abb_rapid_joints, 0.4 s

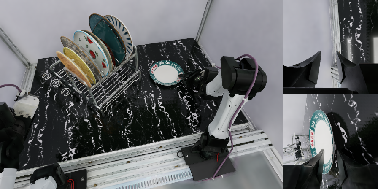R joints -20 111 33 51 -27 55, 414 -344 31, 90 15 -41, -31 -43 -85, 26. L joints 7 31 40 -43 -20 40, 186 412 200, 72 43 -54, -7 -74 -67, 36. Camera -120 2 716, 56 -11 -82, -20 -98 0
T_ROB_R: MoveAbsJ [-19.8,110.9,32.6,51.4,-27.0,55.4], vmax, fine, tool0;
T_ROB_R: g_MoveTo 25.9;
T_ROB_L: MoveAbsJ [7.3,31.1,39.5,-43.2,-19.6,40.3], vmax, fine, tool0;
T_ROB_L: g_MoveTo 35.8;

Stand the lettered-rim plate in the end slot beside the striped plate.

T_ROB_R: MoveAbsJ [-18.5,112.5,32.7,53.6,-24.6,58.6], vmax, fine, tool0;
T_ROB_R: g_MoveTo 25.8;
T_ROB_L: g_MoveTo 35.6;
